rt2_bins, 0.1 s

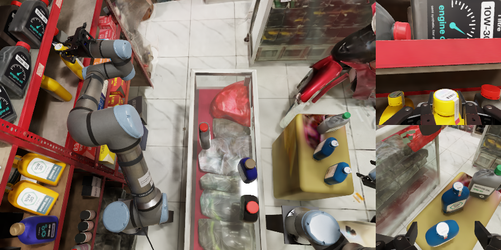R 256 -672 54, 49 41 -77, 64 -77 -1, 88. L 675 675 411, 10 99 -7, 99 -10 0, 38. Camera 20 2 1246, 34 11 -93, 5 -99 -10

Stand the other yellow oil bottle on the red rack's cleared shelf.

0 128 128 128 128 128 128 0 129 132 128 128 128 128 254
